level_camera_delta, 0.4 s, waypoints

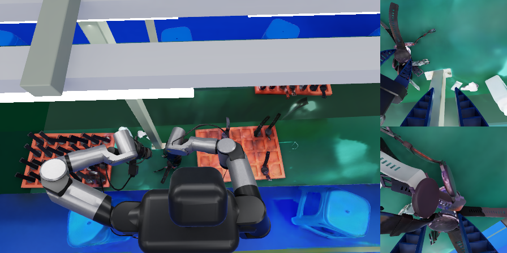R -124 1291 253, -13 98 -15, 64 -3 -76, 44. L -253 1144 266, 5 99 10, -99 4 14, 30. Camera 1344, -1 94 35, 100 1 0

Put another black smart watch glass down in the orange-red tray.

R500502500500500500456 L500499499501500500501
